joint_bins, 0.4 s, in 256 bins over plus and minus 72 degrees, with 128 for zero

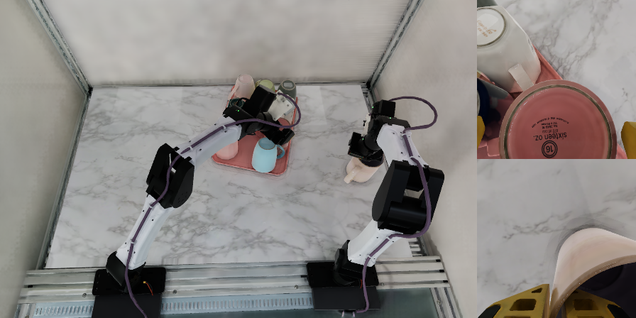R joints -15 98 71 -47 -3 5, 356 -399 97, 27 -3 -96, -35 -93 -7, 8. L joints -42 140 126 -30 8 10, 460 -152 130, 42 -59 -69, -82 -57 -1, 92. Camera -152 13 967, 50 -3 -87, -3 -100 1

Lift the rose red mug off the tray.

128 128 128 128 128 128 0 128 128 129 127 129 129 255
